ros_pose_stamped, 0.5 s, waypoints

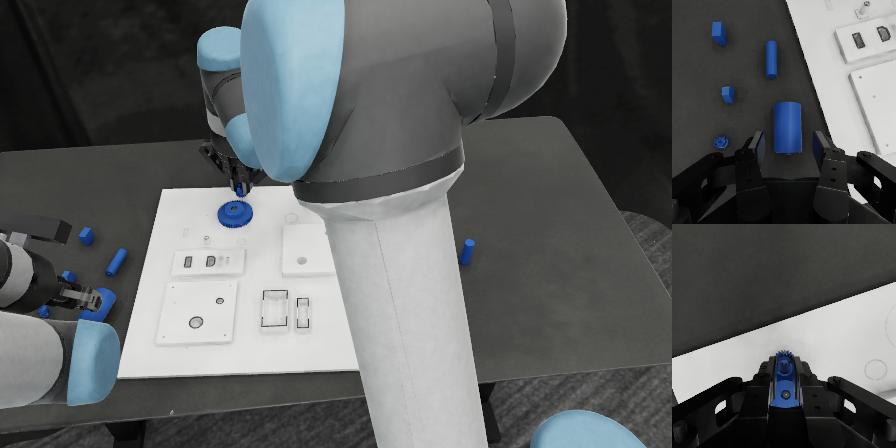R 600 64 59, 16 5 -99, -41 -90 -11, 14. L 371 301 75, 40 -15 -91, -36 -93 0, 44. Camera -130 2 726, 67 -10 -74, -15 -99 0
right_pose: {position: {x: 0.6000, y: 0.0638, z: 0.0592}, orientation: {x: -0.973, y: 0.216, z: -0.072, w: 0.041}}
right_gripper: {position: 0.0140}
left_pose: {position: {x: 0.3712, y: 0.3013, z: 0.0753}, orientation: {x: 0.959, y: -0.179, z: 0.214, w: 0.041}}
left_gripper: {position: 0.0438}

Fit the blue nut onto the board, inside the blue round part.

right_pose: {position: {x: 0.6013, y: 0.0638, z: 0.0532}, orientation: {x: -0.973, y: 0.216, z: -0.071, w: 0.041}}
right_gripper: {position: 0.0000}
left_pose: {position: {x: 0.3710, y: 0.3012, z: 0.0750}, orientation: {x: 0.958, y: -0.182, z: 0.218, w: 0.040}}
left_gripper: {position: 0.0437}
